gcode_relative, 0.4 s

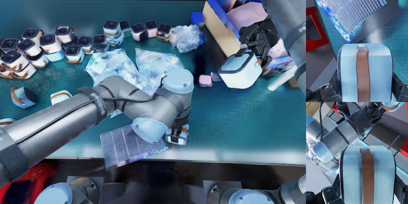R 400 -271 390, -76 63 -18, -38 -65 -66, 71. L 259 -96 145, -13 -12 -98, 96 -24 -10, 71. Camera 78 -3 766, 45 2 -89, 3 -100 -1

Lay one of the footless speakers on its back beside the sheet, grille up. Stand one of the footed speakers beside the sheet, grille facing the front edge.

T1 G91 G1 X0.0 Y0.0 Z0.0 A0.0 B0.0 C0.0 S44.6
T2 G91 G1 X-13.4 Y-35.3 Z-52.8 A4.9 B-5.3 C9.2 S45.0
